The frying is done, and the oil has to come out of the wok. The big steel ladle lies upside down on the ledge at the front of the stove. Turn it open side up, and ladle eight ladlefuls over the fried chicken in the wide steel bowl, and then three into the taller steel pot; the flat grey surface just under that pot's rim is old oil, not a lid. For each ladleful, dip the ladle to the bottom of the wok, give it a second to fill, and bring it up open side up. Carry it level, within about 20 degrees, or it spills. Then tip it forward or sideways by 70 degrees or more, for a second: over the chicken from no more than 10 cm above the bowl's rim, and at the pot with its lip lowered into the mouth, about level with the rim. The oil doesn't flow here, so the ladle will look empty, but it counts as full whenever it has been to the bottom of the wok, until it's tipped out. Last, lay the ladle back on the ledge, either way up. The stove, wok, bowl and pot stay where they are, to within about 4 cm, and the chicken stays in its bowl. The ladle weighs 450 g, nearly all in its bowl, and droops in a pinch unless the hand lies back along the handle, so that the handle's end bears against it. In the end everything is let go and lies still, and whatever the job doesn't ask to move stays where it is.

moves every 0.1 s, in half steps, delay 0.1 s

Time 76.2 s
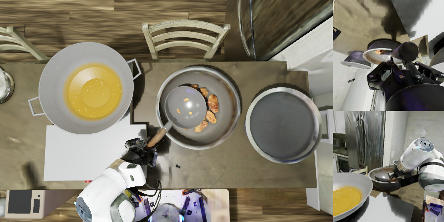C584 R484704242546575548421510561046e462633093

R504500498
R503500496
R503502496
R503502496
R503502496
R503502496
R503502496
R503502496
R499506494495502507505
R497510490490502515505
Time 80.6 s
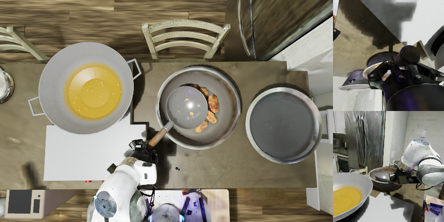C584 R483714238527587541429489570031e470626097

hold
hold
hold
R501488502499498498490
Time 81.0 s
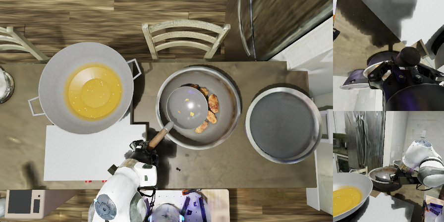C584 R483713238528587542430489570031e469628096

R501476502500498496490
R503448501501496490490
R504422503501496486490
R500392504500494479490
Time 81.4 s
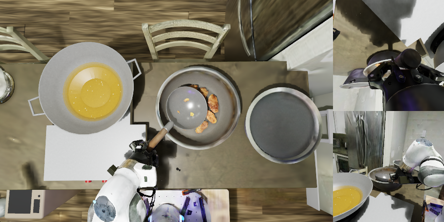C584 R483710238529586543430489570031e469629094

R497364511503492476490
R489350522503492473490
R484348529505492472490
R488374532502494474490
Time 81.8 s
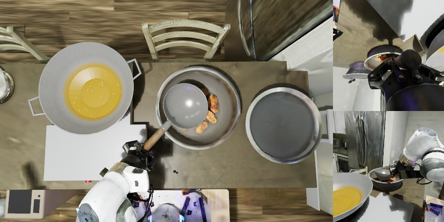C584 R478693239535581546427494568031e467632091

R492402532501496477490
R505434525498498480490
R511454519499500485490
R516464516498500488490
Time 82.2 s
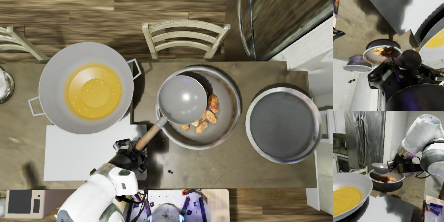C584 R476687241538579548426496567031e465633090

R517468514496500489490
R517468514496500489490
R517466514496498489490
R512470514498498492490
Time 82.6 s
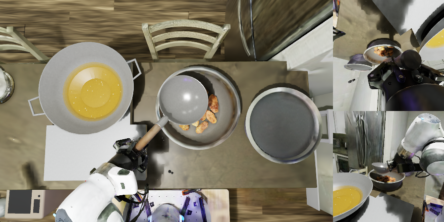C584 R478685242541578547426499567031e464633091

R506482511
R501492506
hold
R497504499
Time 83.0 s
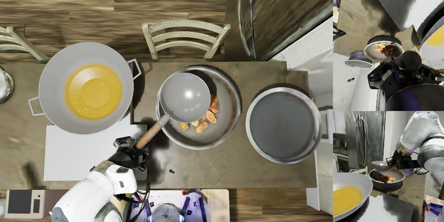C584 R478683243542578547425500567031e463633093

R499504498
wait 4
R490478499502496499490
R479454500504490498490
R457432505505482497490
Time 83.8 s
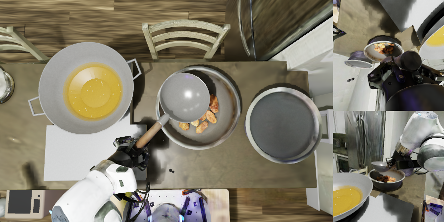C584 R477682244542578547424501565031e464632093

R439416506507476496490
R423426506507472496490
R414442506507470496490
R413460507505472497490
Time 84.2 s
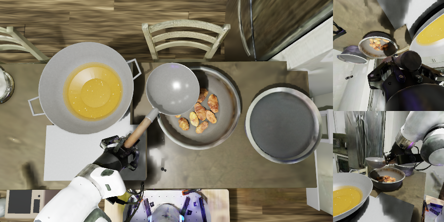C584 R467671246537575555417501555031e466632092

R409476509505472497490
R404488512506470499490
R399496515506468499490
R396508514507468501490
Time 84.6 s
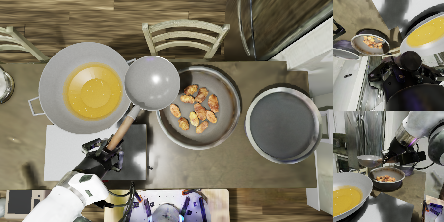C584 R454668245531573561410502544031e468632091

R394518510508468502490
R396522509508470502490
R397528504503470505490
R399532499499470507490
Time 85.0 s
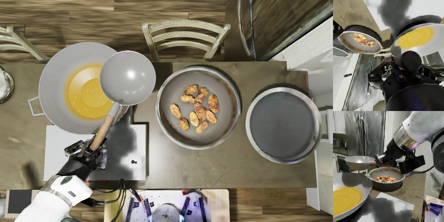C584 R438671245523570567404504529031e471630091

R400532496496470509490
R398534492486468512490
R397536491479466512490
R409550493473464513490
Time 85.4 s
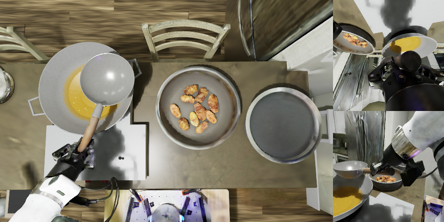C584 R427676243515574566401504517031e473627095

R423558497471466514490
R443554500475474513490
R461550503479478512490
R472542506483482511490
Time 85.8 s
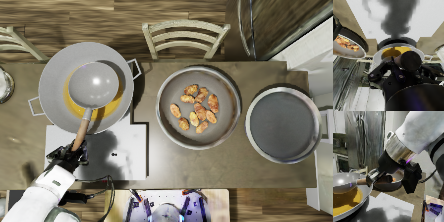C584 R419685242505583556400505502031e477621103

R478536505486484512490
R480532504488486511490
R480526502491488512490
R482518501495492512490
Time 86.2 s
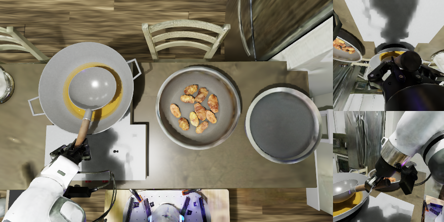C584 R419689243502586551400505497031e478618107

R481516499497494511490
R481516499497494511490
R484518500497496511490
R484520500497496511490
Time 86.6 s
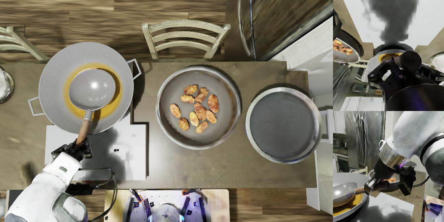C584 R418691243501587550400504495031e479617109

R484518500496496509490
R486518499496496509490
R487516498496498509490
R487516498496498509490
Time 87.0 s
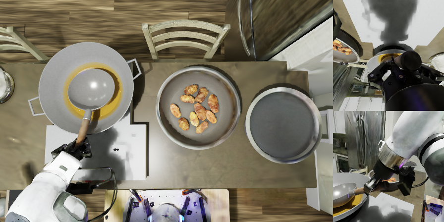C584 R418692243501587550400504494031e479617110

R487516498496498509490
R487516498496498509490
R488516495496498509490
R490516494497498506490
R493516492
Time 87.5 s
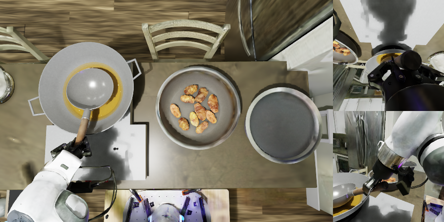C584 R417692244497587549400501494031e480616111

R498512492
R501508493
R503504496
hold
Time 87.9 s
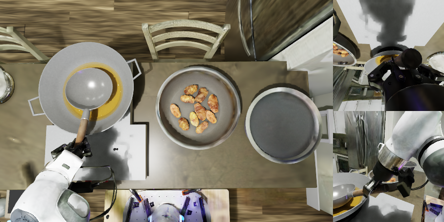C584 R416694243496588548400500493031e480616111

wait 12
R502474499503504501490
R502450499506508499490
R510408501513518499490
R517374502518528499490
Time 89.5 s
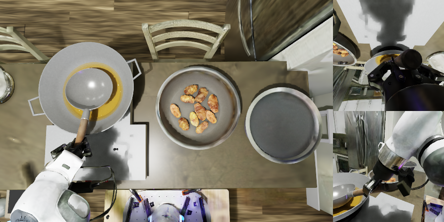C584 R416689243497587549400499495031e480617109

R538366507521534497490
R557366517525538495490
R579388523526538493490
R591408525525538491490
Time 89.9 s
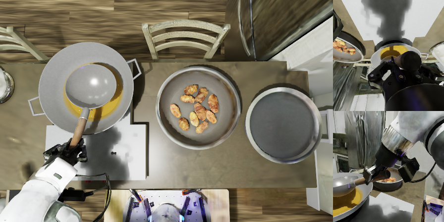C584 R421676244503584555400498508031e478620104

R600422525520538491490
R604430523518536492490
R602434519514534492490
R604446516512534493490
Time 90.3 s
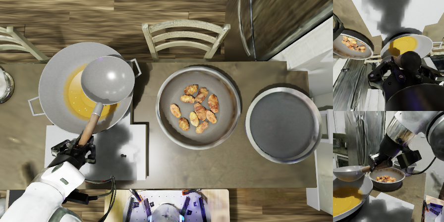C584 R434669247512581558403498522031e475623100

R609456511511536492490
R608462509511536492490
R610476506511536492490
R610488501510536492490
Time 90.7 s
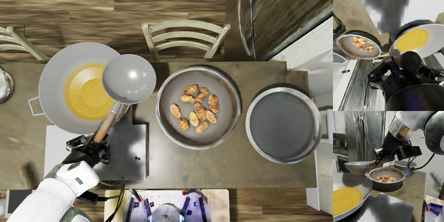C584 R450668249521581555407498537031e473624098

R608496498509534491490
R604506493509534491490
R603514492509534488490
R597516490509534488490
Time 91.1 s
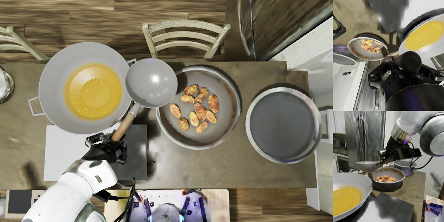C584 R461673249527581552412499548031e471626097

R588528490508532482490
R579538491506528478490
R570544494505526477490
R569546492500520470490
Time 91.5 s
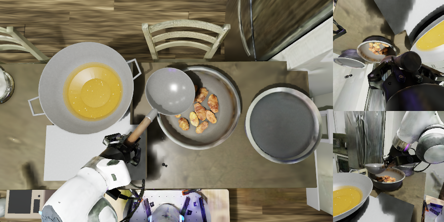C584 R472682246536582545419504558031e467627097

R570544491495516466490
R570538491494514464490
R570518487485508460490
R570502482477502458490
